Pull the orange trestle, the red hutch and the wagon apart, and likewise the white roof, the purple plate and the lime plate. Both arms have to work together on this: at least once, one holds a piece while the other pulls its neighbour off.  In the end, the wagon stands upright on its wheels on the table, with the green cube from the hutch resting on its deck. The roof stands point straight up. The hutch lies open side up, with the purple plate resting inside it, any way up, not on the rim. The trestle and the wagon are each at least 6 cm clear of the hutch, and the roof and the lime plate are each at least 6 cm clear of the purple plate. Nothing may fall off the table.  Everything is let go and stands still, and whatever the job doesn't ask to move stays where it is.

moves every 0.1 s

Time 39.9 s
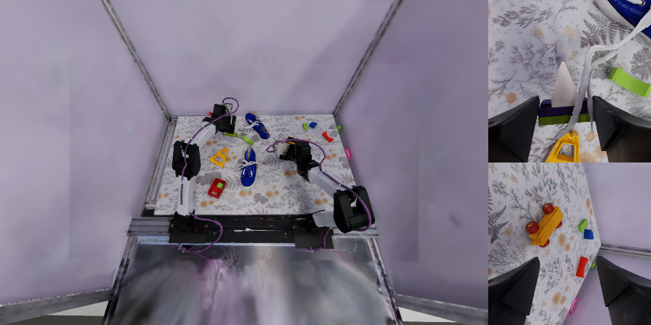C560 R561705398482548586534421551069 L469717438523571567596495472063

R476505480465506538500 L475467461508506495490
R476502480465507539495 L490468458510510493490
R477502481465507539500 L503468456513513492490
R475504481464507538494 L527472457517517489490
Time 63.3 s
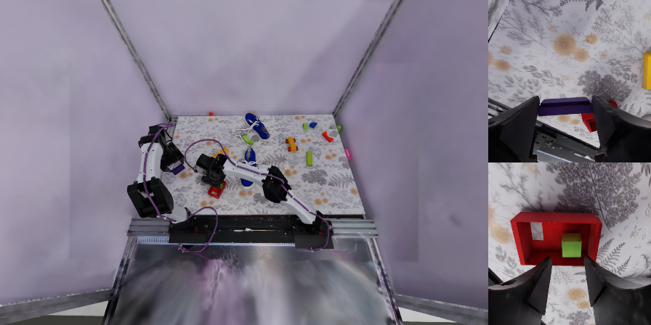C560 R460731353470595511537500593041 L406707368487596523575495566063

R495525503
R496523502
R497521502
R498516502
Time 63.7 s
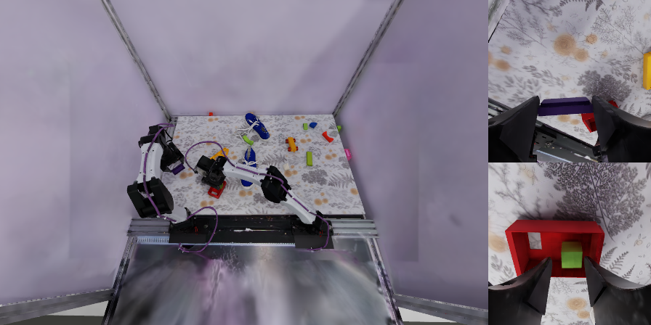C560 R459735353469594512537500593041 L406707368487596523575495566063

R499513501
R500512501
R501512500
R502512500
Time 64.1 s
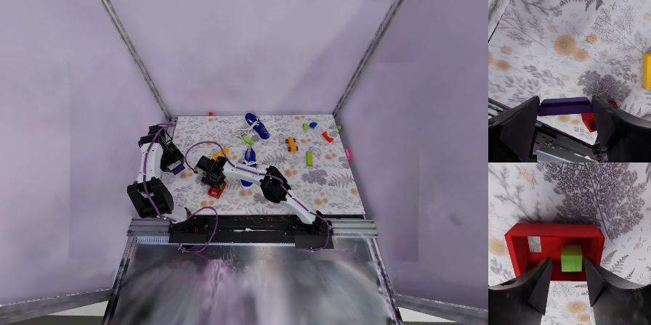C560 R458736353469594512537500593041 L406707368487596523575495566063

R502510500
R501506500500500500460
R499502501500500501460
R499500500501500501473
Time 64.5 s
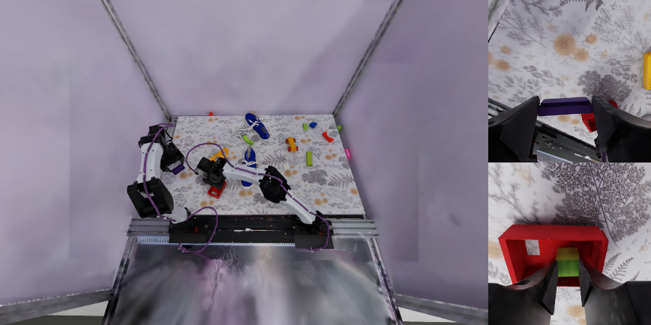C560 R459738353470595512537500593024 L406707368487596523575495566063

R499500500501500501476
R499500500501500501476
R500500501500500500476
hold
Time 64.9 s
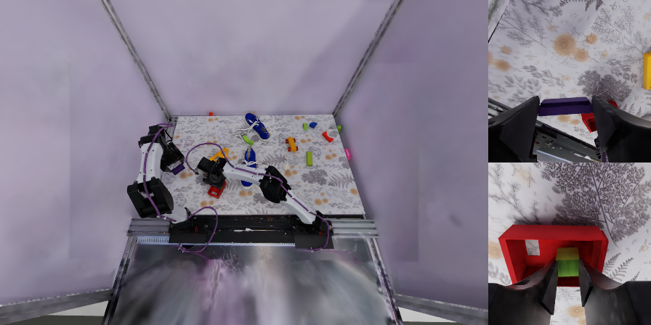C560 R459738353469594512537500593024 L406707368487596523575495566063

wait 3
R500494500
R500489500
R500474500
R500460501
R505447504
R513444506
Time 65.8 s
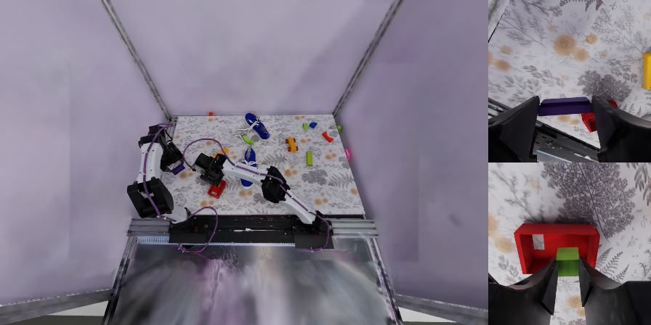C560 R456729354467593513537500593024 L406707368487596523575495566063

R533457513
R549467521499500496490
R565471534499500497490
R572462543
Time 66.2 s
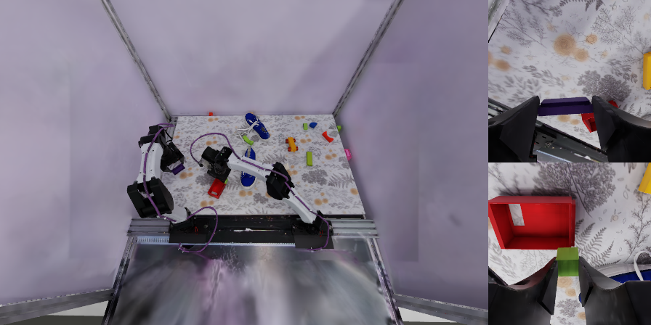C560 R470727359474596509539502592024 L406707368487596523575495566063

R569454547504501504490
R564455547505502506490
R561462544505506506490
R561470542504510504490
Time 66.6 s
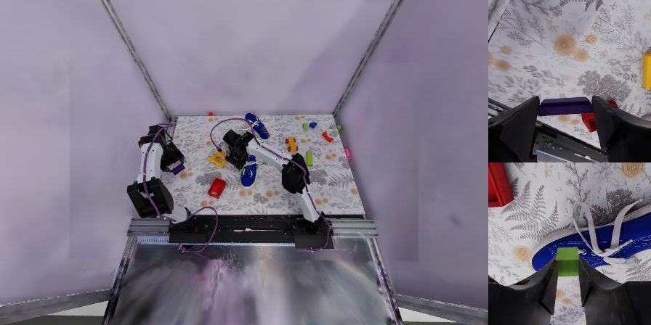C560 R491720374473596512547502588024 L406707368487596523575495566063

R563475542504517503490
R565476543504522503490
R566476544505526503490
R566475544505530502490
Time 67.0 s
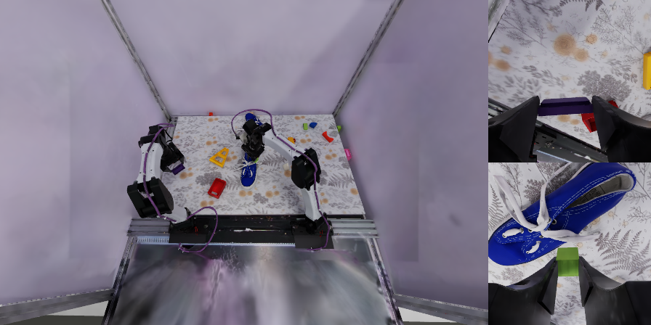C560 R511719388476596517566503575024 L406707368487596523575495566063

R567475545506533502490 L504502499500499500490
R567476544505534501490 L508504497500498500490
R568476544505535500490 L520508492500494500490
R569476545506535499490 L532513487499492501490
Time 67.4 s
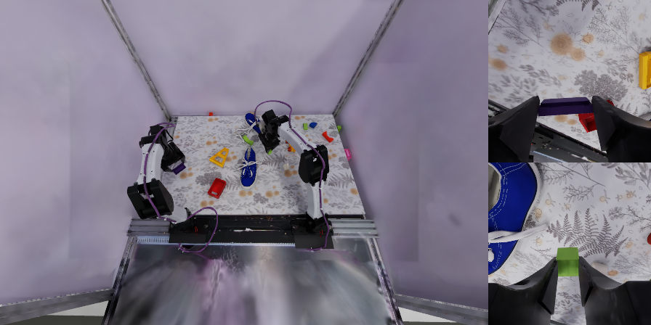C560 R532717401482595525587503549024 L409707368487596525574493567063

R569478546505534499490 L547522479497487501490
R570487544502533498490 L554527475496482502490
R569502540499527497490 L558531473495478503490
R568510537498520497490 L558532472495474503490
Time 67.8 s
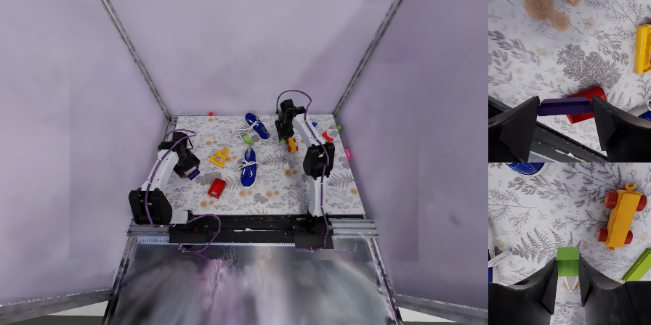C560 R552716417490594533598503520024 L429712362486596522569494572063

R559512529498512497490 L556532471495472504490
R550510524499506497490 L553532469495471505490
R536503516500501497490 L543529470495472506490
R524498510500498497490 L534529472494474507490
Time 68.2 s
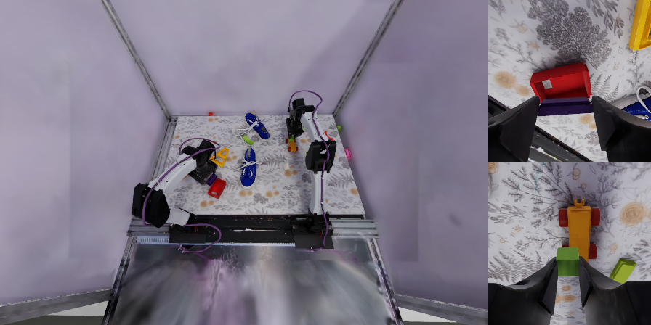C560 R566722425495595532600502510024 L450718356484597519556493583063

R514493504501497498490 L517525477494478507490
R508490501501498498490 L506521481494482508490
R507490499 L495516484494488508490
R506490499 L489514485494492508490
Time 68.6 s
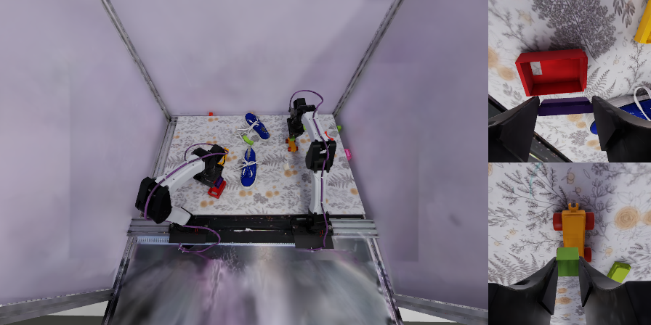C560 R567723426495595532599502511024 L457721354482597516543493590063

R506490499 L487512486494495508490
R506490499 L486511486494497508490
R506490499 L486511486494498509490
R505491500 L486511486494499509490
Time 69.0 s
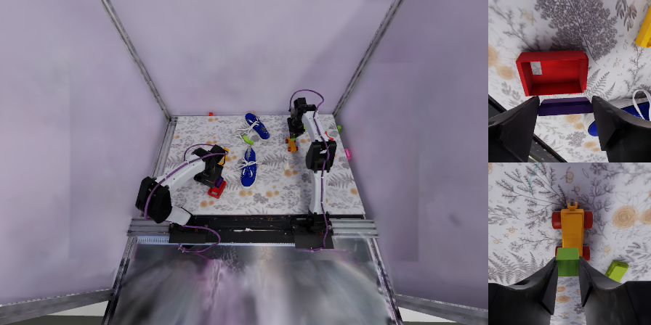C560 R568722426495595532599501512024 L456722354481597515540494591063

R504493499 L488511487494500508490
R502495499 L491508490495500506490
R500497500 L495503495498500503490
R500497500 L498500498
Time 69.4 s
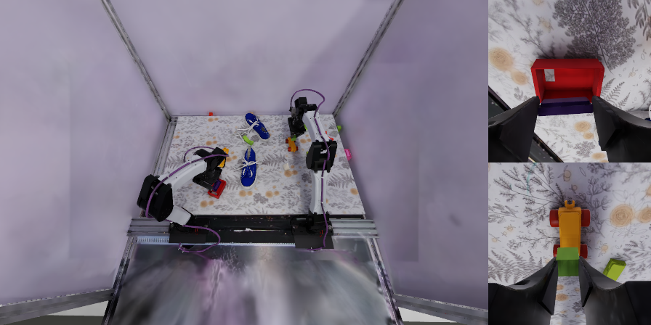C560 R569721425495595531599501512024 L453724351475596510540501592063

R500497501
R500497501
R500497501
R500497501
R500497501
R500497501
R500497501
R500497501
R500497501
R500497500
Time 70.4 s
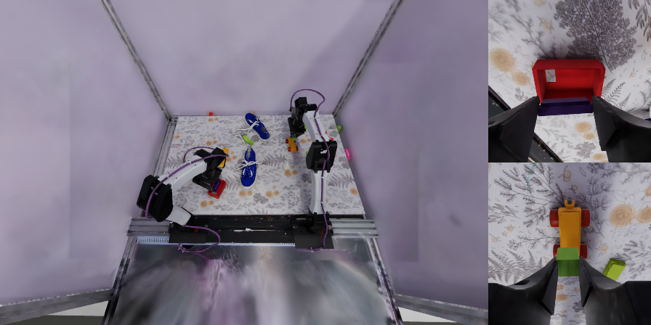C560 R569721425495595532599501512024 L453724351474596511540501592063

R500498500
R500498500
hold
R500502500 L503504501
R501507501 L505508501500501500490
R501513501 L506512502
R502521500 L506515503
